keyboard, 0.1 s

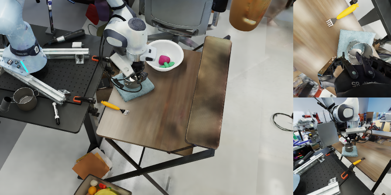R -39 1128 883, -3 100 0, -62 -2 79, 45. Camera 1220, 1 83 57, 100 -1 0

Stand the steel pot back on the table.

> f3
